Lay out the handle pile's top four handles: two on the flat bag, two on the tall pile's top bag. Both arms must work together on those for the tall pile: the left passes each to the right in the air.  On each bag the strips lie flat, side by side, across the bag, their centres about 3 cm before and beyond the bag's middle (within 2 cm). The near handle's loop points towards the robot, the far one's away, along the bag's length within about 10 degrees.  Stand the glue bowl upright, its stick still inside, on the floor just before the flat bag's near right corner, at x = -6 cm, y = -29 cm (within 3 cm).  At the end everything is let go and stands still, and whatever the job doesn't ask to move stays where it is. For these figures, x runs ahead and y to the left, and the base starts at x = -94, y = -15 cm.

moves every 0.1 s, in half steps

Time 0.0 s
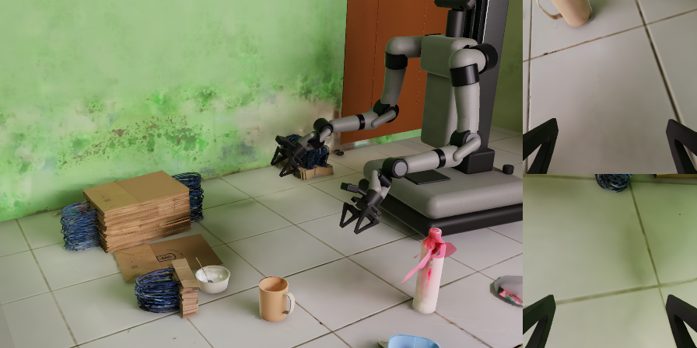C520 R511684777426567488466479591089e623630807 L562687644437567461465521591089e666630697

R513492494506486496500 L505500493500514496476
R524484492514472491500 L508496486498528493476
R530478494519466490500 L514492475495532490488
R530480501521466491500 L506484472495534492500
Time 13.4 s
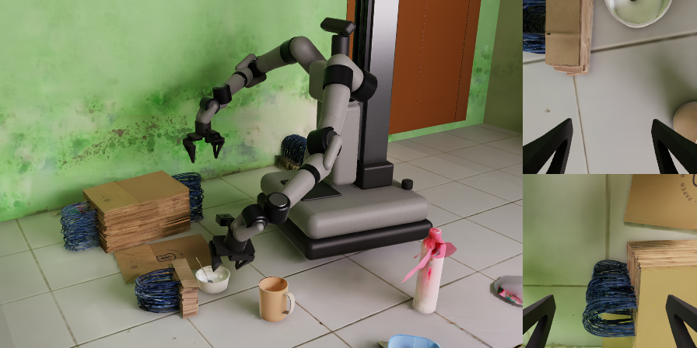C520 R445656725500600499416500446089e492585798 L469687585471590532591515540064e539612631

B520498500
B520498499
B520498499
B520498500
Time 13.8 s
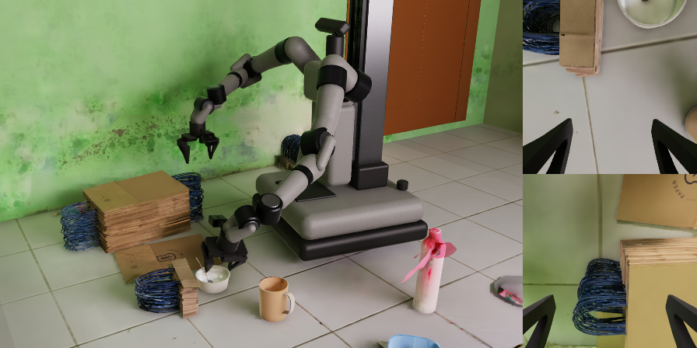C520 R440656723500600499416500446089e487585797 L465687584471590532591515540064e535612629

B519499500
B519499499
B519499499
B519499500
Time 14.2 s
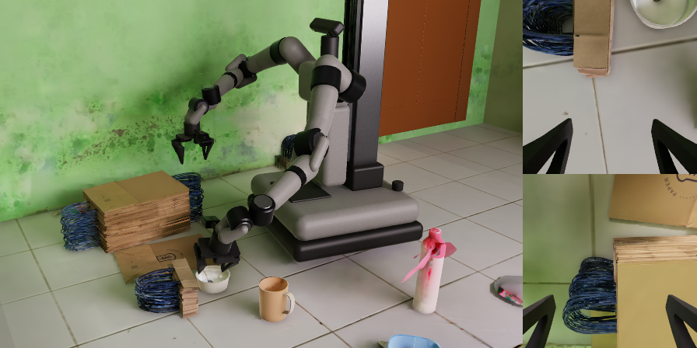C520 R435656722500600499416500446089e482585795 L459687582472590532591515539064e529612627

B519498500
B519498500
B520498500
B520499499
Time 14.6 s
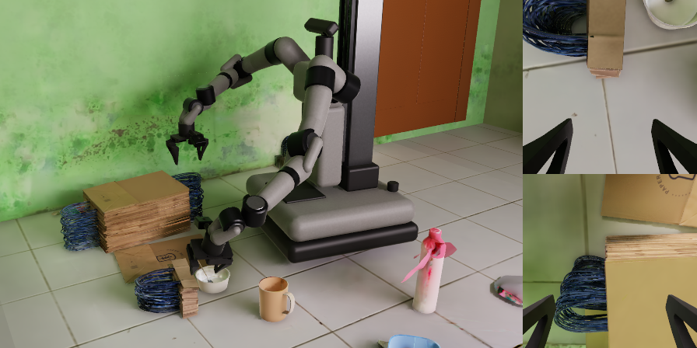C520 R430656720500600499416500446089e477585794 L455687580472590532591515539064e525612626

B520499499
B520499500
B519499500
B519498499
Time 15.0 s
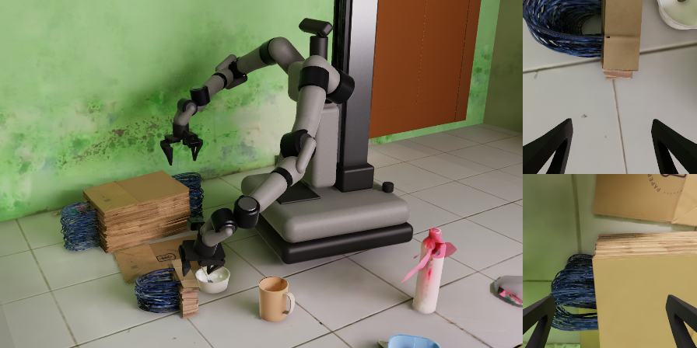C520 R425656718500600499416500446089e473585792 L450687579472590532591515539064e520612624

B519498500
B519498500
B520498499
B520499499
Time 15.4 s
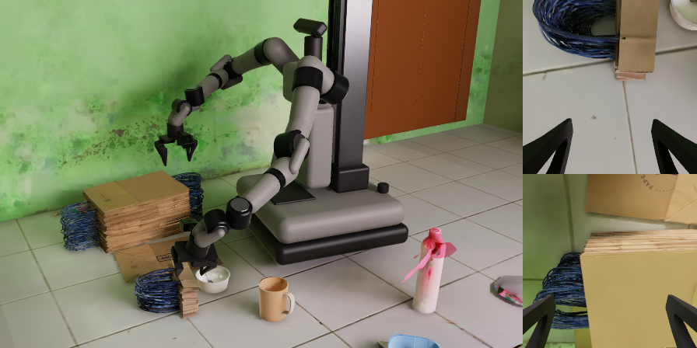C520 R421656717500600499416500446089e468585790 L445687577472590532591515539064e515612623

B520499500
B519499500
B519499500
B519498499
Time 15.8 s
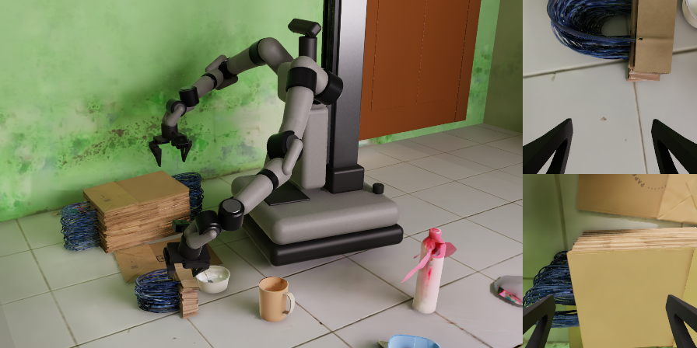C520 R416656715500600499416500447089e463585789 L440687576472590532591515539064e511612621

B519498499
B520498500
B520498500
B520499500
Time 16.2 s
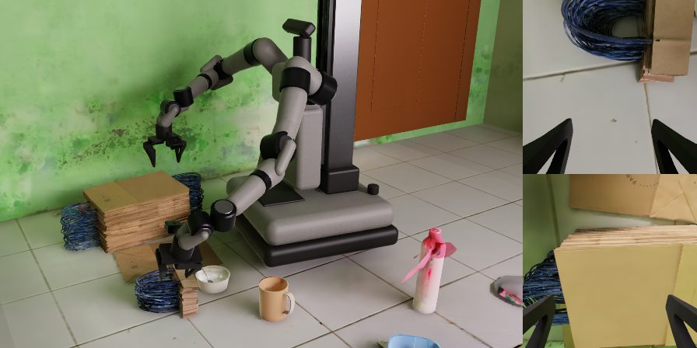C520 R411656714500600499415500447089e459585787 L436687574472590532591515539064e506612619

B520499500
B519499499
B519499499
B519498500
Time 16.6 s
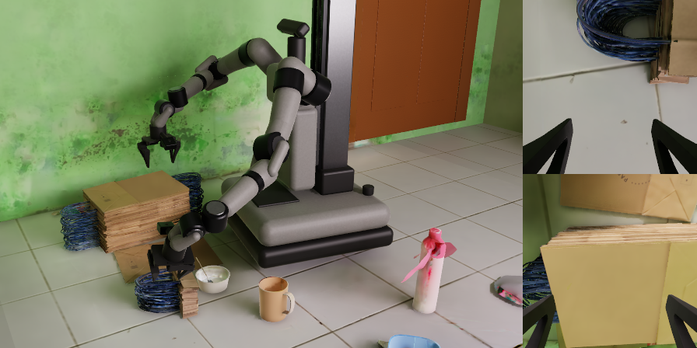C520 R407656712500600499415500447089e454585786 L431687573472590532591515539064e501612618

B519498500
B520498500
B520498499
B515499499
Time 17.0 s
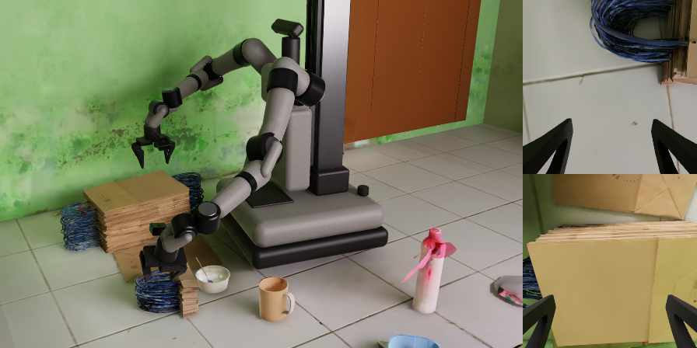C520 R402656711500600499415500447089e450585784 L426687571472590532591515539064e497612616

B510499500
hold
hold
hold
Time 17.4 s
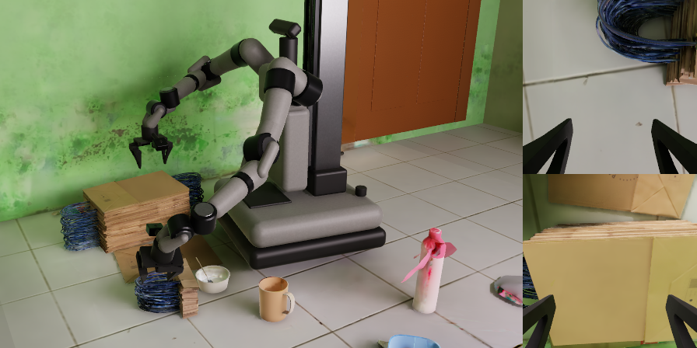C520 R401656710500600499415500447089e448585784 L425687571472591532591515539064e495612615

hold
L501498492497498501500e503502497
L502486471492496504500e513502492
L503470446485494507500e530502483
L503456427477492511500e548504473
L506450430474492512500e565504468
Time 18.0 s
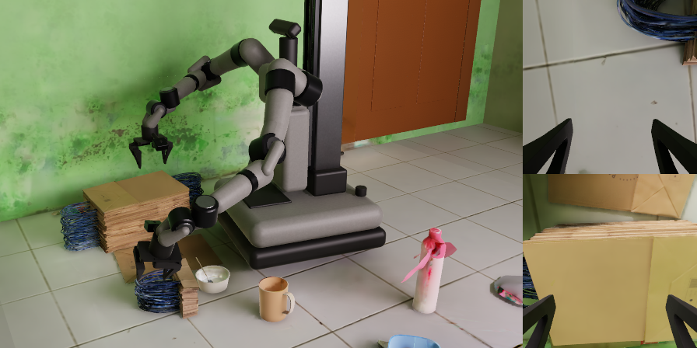C520 R401656710500600499415500447089e448585784 L423679561465592520589525539064e501612613

L507454451479496512500e572498464
L514470479482500508500e573490469
L514490516489504507500e577486470
L523514555499508502500e575480474
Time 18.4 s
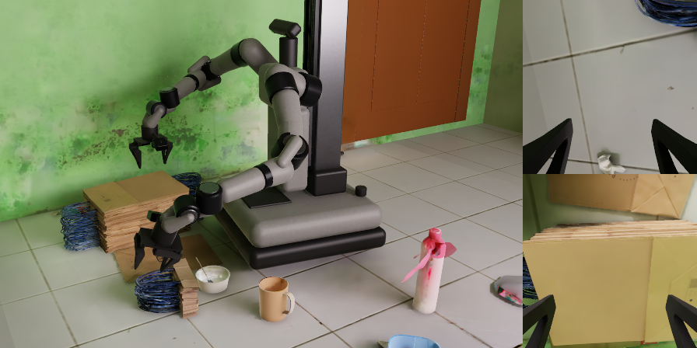C520 R401656710500600499415500447089e448585784 L423673560459590512587535535064e514610607

L540540578508506496500e572474477
L556556597514504490500e569468480
L573564605518502485500e561466484
L580562601518498485500e553466487
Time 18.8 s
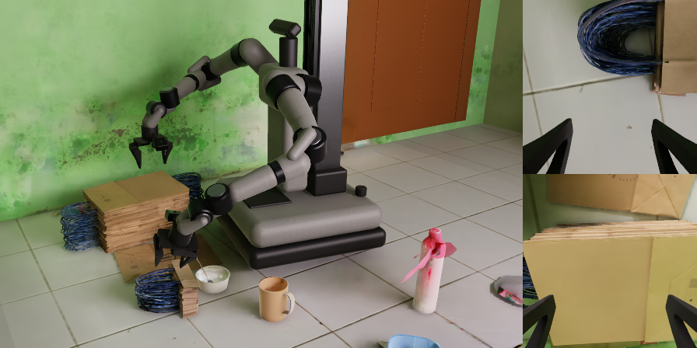C520 R401656710500600499415500447089e448585784 L434684584465590525590525535064e528604603

L581554587516496485500e543468492
L570542566514496486500e530476494
L543524535508496490500e516484497
L517510511e507494498
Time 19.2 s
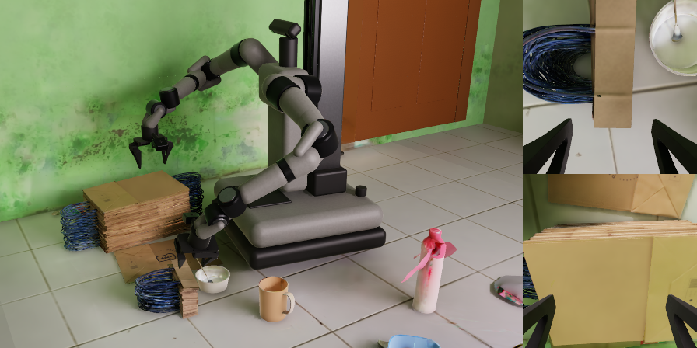C520 R401656710500600499415500447089e448585784 L445691596473591532592514538064e533599602

L503502499
hold
hold
hold
L494524498499500502500
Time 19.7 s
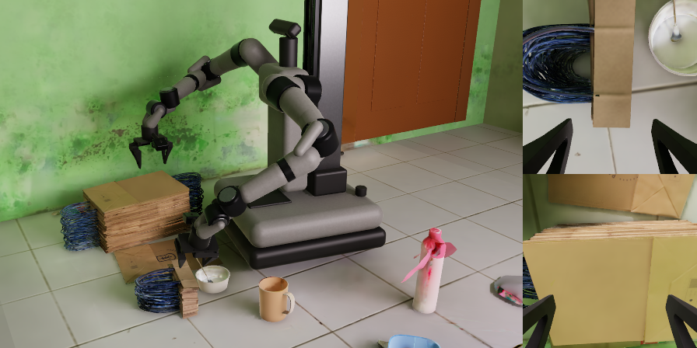C520 R401656710500600499415500447089e448585784 L445691596473591532592514538064e533600602

L490540498
L492548505499502502500
L495540509
L496530505
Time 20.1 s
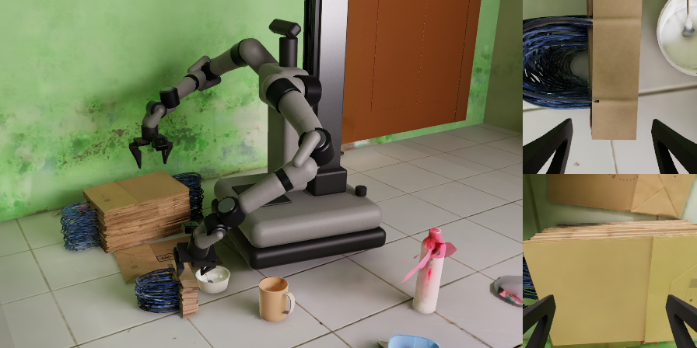C520 R401656710500600499415500447089e448585784 L444698596472591532592515537064e531606604

L497522501
L499514502
L501514503
L500516500
